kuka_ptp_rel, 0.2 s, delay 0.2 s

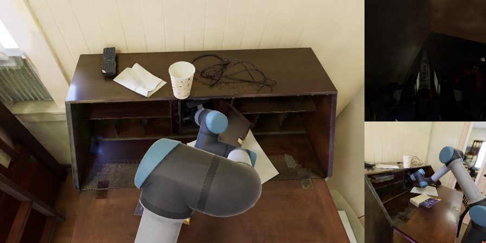R joints -203 -40 90 -178 -58 -34, 829 -55 25, 69 29 -66, 39 -92 0, 26. Camera 149 -4 877, 59 -1 -80, -2 -100 0

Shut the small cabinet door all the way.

PTP_REL {A1 -0.44, A2 -1.80, A3 1.23, A4 0.80, A5 0.28, A6 -0.42}
